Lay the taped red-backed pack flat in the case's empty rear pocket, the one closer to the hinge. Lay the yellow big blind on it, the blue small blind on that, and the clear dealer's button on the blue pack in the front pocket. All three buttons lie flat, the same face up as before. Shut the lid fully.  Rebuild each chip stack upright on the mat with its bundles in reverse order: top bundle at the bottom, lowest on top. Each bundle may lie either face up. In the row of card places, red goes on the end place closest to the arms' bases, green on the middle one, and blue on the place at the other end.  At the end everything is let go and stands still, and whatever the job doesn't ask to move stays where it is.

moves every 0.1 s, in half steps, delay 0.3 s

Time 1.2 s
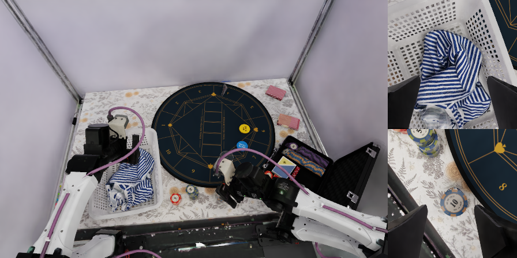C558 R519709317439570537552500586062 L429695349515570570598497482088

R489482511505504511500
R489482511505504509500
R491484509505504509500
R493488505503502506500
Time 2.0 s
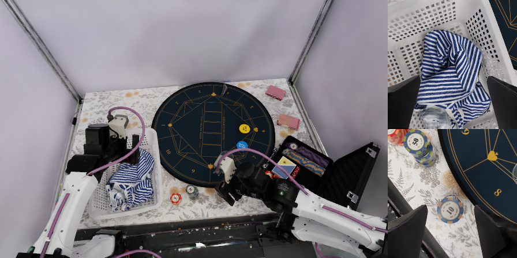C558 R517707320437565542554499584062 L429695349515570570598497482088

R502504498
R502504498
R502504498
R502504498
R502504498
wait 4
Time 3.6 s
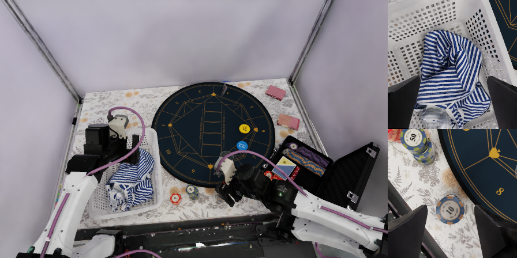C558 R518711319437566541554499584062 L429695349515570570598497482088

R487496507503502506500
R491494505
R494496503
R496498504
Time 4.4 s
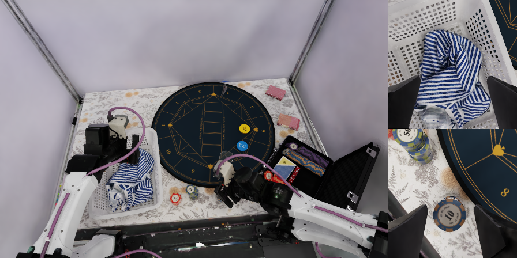C558 R517716320437565542555499584062 L429695349515570570598497482088

hold
hold
hold
R502500500500500500464
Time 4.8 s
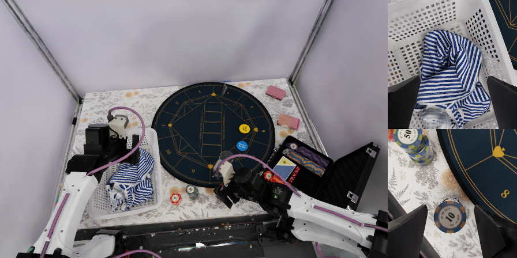C558 R516716320437565542555499583062 L429695349515570570598497482088

R502500500500500500464
R502500500500500500474
R502500500500500500487
R502500500500498500487
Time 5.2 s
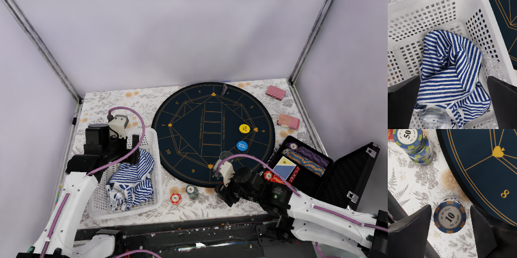C558 R516716320437565543555499583046 L429695349515570570598497482088

R502500500500498500487
R500484500
R500468502
R500460546500504498490
R497450590500508500490
R490452646504514502490
R484464669506514503490
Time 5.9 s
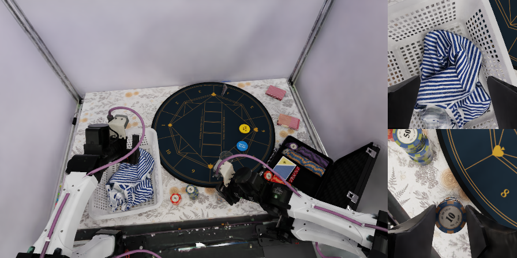C558 R517716320437565542556500583039 L429695349515570570598497482088

R475472680508512505490
R468466690513514509490
R465458700517516512490
R467460704519520512490
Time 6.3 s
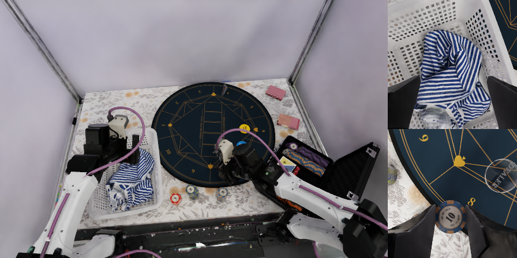C558 R520716340448571547568500574039 L429695349515570570598497482088

R472466706519524512490
R476472707517526510490
R482476707515530507490
R486480708513534507490
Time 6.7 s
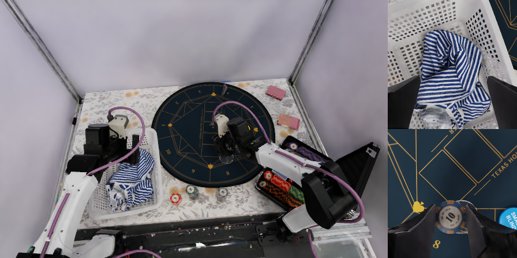C558 R518717368454570554577500564039 L429695349515570570598497482088

R491484704511534507490
R495492698510534505490
R500504685506532503490
R506514671502528502490
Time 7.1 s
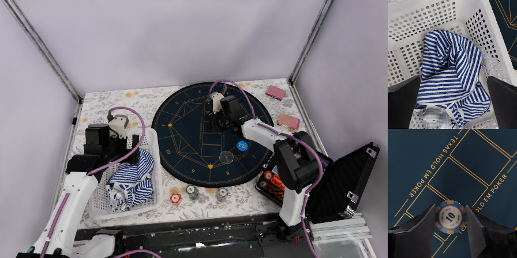C558 R515719399461567563585499553039 L429695349515570570598497482088

R508534623500522500490
R513552580498516500490
R513550533496510500490
R506534517498506500490
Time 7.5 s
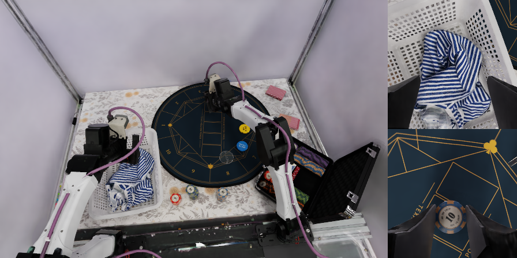C558 R513722429469563571591499541039 L429695349515570570598497482088

R502500516
R502492516
R502492516
R502492516
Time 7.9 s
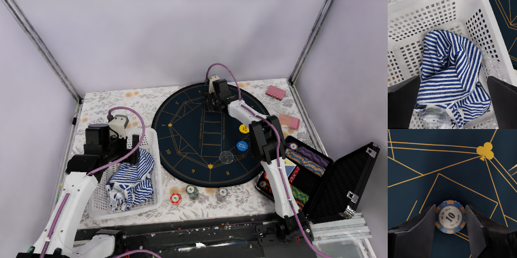C558 R514731433473566570593499537040 L429695349515570570598497482088

R502492516
R502492516
R503492514
R503492510
R503492506
R504492504
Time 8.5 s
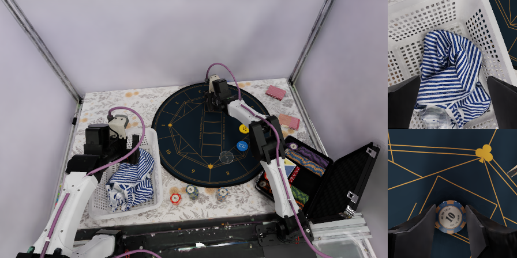C558 R514731434473565571593499536040 L429695349515570570598497482088

R502494504
R500494502
R498494502
R498494500
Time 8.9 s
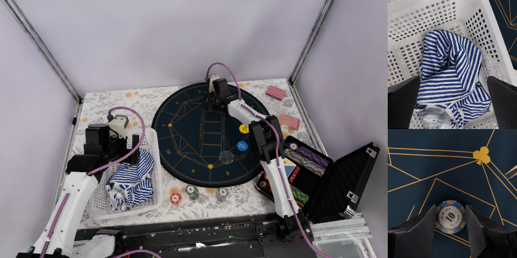C558 R515731435474565571593499536040 L429695349515570570598497482088

R498496500
R498496500
R498496500
R498496500
R498496500
R498496500
R498496500
R504496504
R509498509
R509498509
R507500507
R506506503
R502508500
R500508498
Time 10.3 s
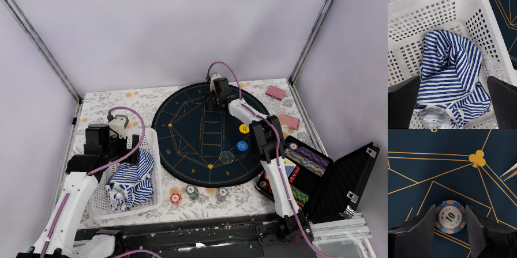C558 R516730436474564572594499535040 L429695349515570570598497482088

R500508498
R500508498
R502508500
R502508500
R500506500
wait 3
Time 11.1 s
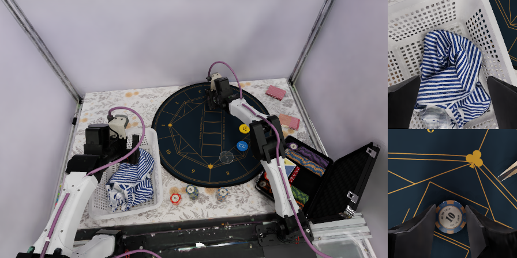C558 R516731437474564572594499534040 L429695349515570570598497482088

hold
hold
hold
hold
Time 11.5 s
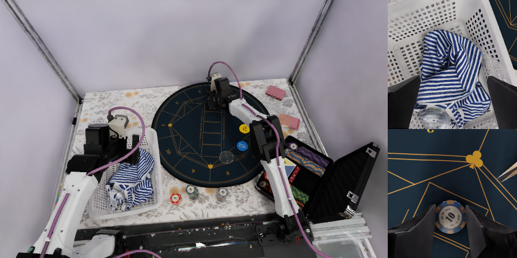C558 R516731437474564572594499535039 L429695349515570570598497482088

hold
hold
hold
R500498500500500500521
R500498500500502500521
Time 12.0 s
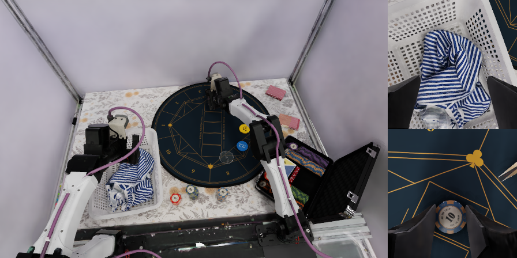C558 R516731437474565572594499535039 L429695349515570570598497482088

R500498500500500500519
hold
R500486496
R500470496
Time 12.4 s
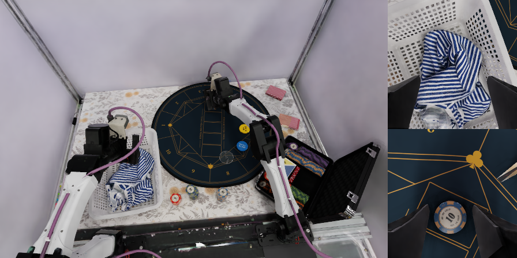C558 R516730437474564572594499535058 L429695349515570570598497482088

R500448496
R500428496
R501432468
R504440438500496500500
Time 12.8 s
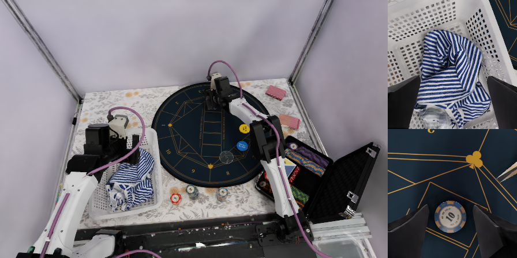C558 R516729437474565572594499535059 L429695349515570570598497482088

R505446384500490500500
R500440355504484502500
R487432338510474505500
R475426337513468507500
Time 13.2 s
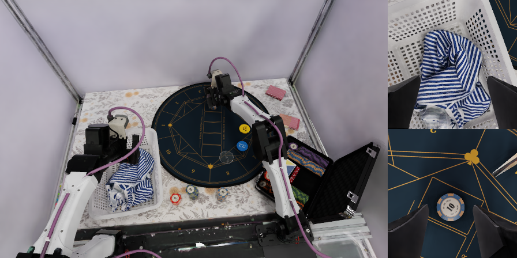C558 R518725432475567570594499535059 L429695349515570570598497482088

R476434333515464507500
R480450329512464505500
R484462326510462505500
R487468322508460503500
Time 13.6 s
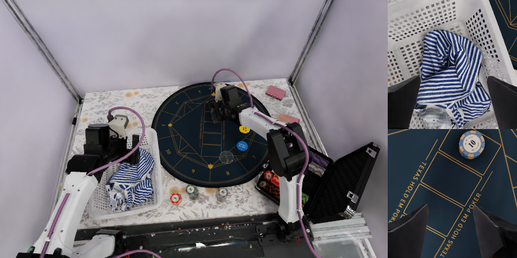C558 R520719409470569566590499543059 L429695349515570570598497482088

R487474318506460503500
R489480316504460502500
R492488312500460502500
R499502305496462498500
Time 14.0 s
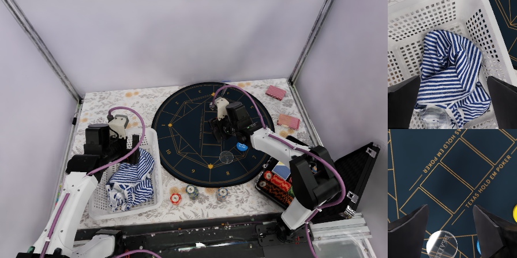C558 R518711379456566561580499559059 L429695349515570570598497482088

R505514302492466495500
R509524300491470493500
R515538325489478493500
R522550349487488491500
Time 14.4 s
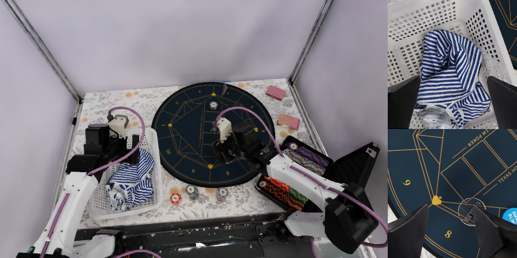C558 R515704352442561554567498574059 L429695349515570570598497482088

R525566402487500489500
R526576442487508487500
R524566478489512487500
R523552494491514489500
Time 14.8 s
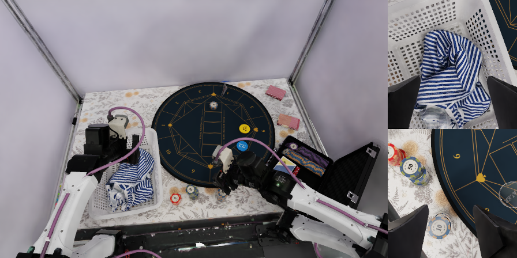C558 R513703325431559543551498586059 L429695349515570570598497482088

R516534498495510493500
R514532497495508493500
R513532495495506493500
R513532495495506493500
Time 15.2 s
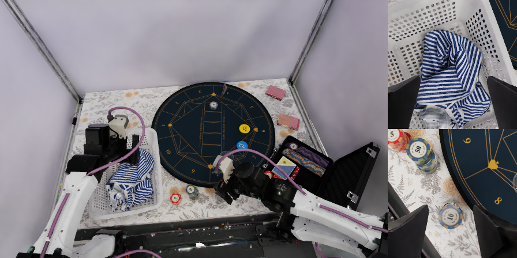C558 R515707321434562542552499585059 L429695349515570570598497482088

R511528495494506495500
R506518497
R502506498
hold
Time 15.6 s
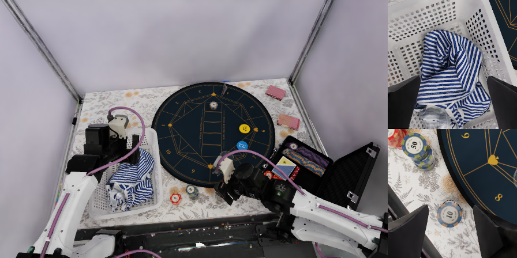C558 R516710321436564542554499584059 L429695349515570570598497482088

hold
hold
R498508500
R498518498
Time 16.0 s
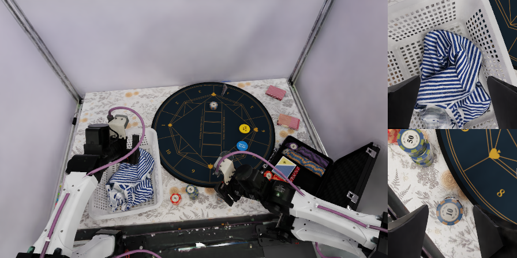C558 R517712320437565543556499583059 L429695349515570570598497482088

R498536498
R496546498
R494538501
R491522505
R487502509503498506500
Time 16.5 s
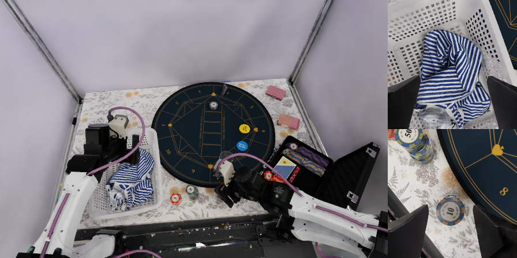C558 R517716319438566542555499583059 L429695349515570570598497482088

R489492507503498506500
R491492505504498504500
R494494501
R496494502
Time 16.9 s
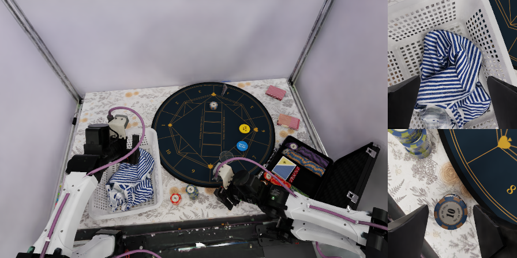C558 R517721319438567542555499583059 L429695349515570570598497482088

R498496504
R498496502
hold
hold
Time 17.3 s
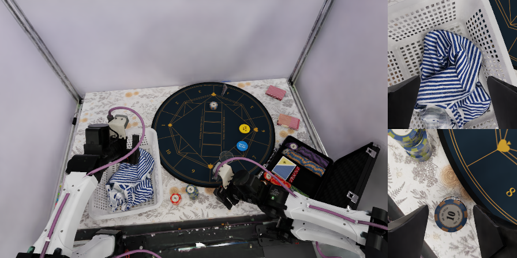C558 R517720319437566542555499583059 L429695349515570570598497482088

hold
R500500500500498500466
R500500500500500500466
R500500500500500500475
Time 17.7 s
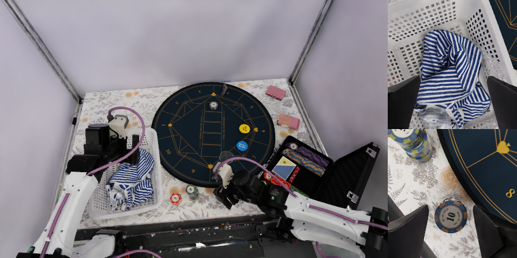C558 R516720320437565542555499583059 L429695349515570570598497482088

R500500500500500500487
R500500500500500500487
R500500500500500500487
R500486500
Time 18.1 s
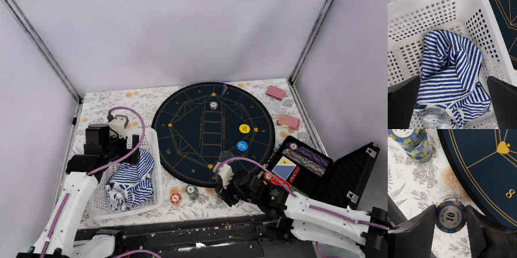C558 R516720320437565542555499583040 L429695349515570570598497482088

R500472502
R501460536500504500490
R497446572500506502490
R492444626502514502490
R488452652504514502490
R482464663504514502490
R478464671507516507490
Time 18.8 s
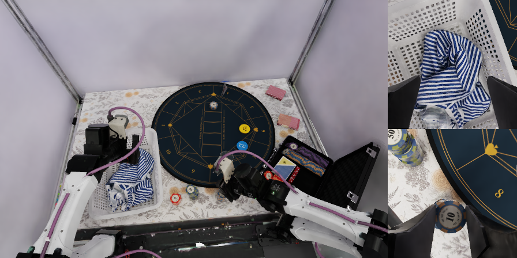C558 R518718323439566544558499582040 L429695349515570570598497482088

R473458678511518509490
R472458684513520511490
R476460689513524509490
R480464689511528509490
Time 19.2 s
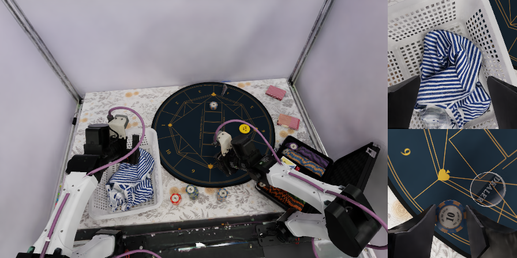C558 R520717350449570549569500572040 L429695349515570570598497482088

R482470687511530507490
R488472688509534507490
R494478688507536507490
R498482687506538505490
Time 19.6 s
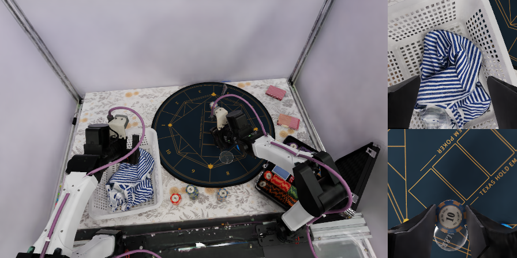C558 R517716377454568557577500563040 L429695349515570570598497482088

R503490681504536504490
R506500671500536502490
R508510651498530502490
R511516634496528502490
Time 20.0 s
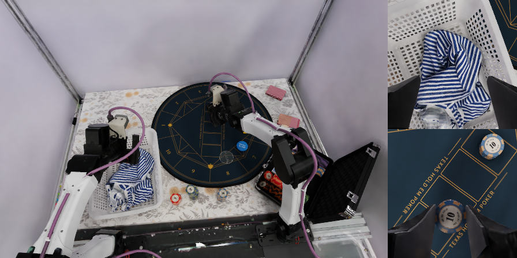C558 R515715406461564566586499552040 L429695349515570570598497482088

R514538588494522501490
R513556553494518501490
R512554519492512499490
R507538511496510502490
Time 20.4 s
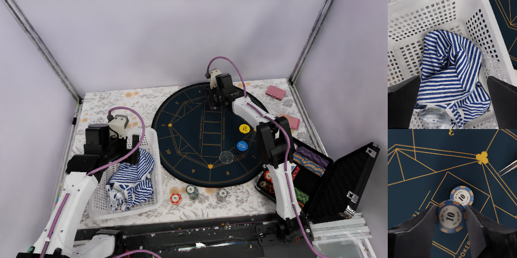C558 R514718431468562572591498542040 L429695349515570570598497482088

R503510512500508502490
R503494512502508502490
R503494512502508502490
R503494512504508502490
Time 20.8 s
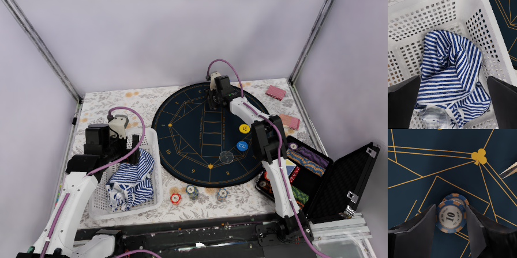C558 R516727434471566570592499539040 L429695349515570570598497482088

R503494512502508502490
R503494512502508502490
R501494512502506502490
R501494510
R502496504
R502496502
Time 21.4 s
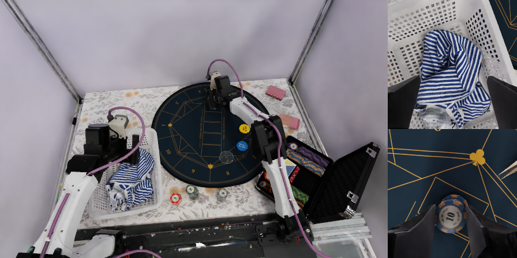C558 R516727435472565570593499537040 L429695349515570570598497482088

R500496500
R500496500
R500496500
hold
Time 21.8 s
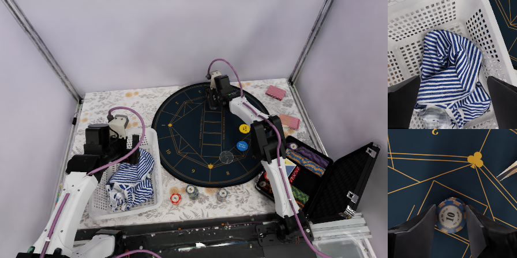C558 R516727436473565571593499536040 L429695349515570570598497482088

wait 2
R500498498500500500521
R500498500500500500521
R500498500502500500519
hold
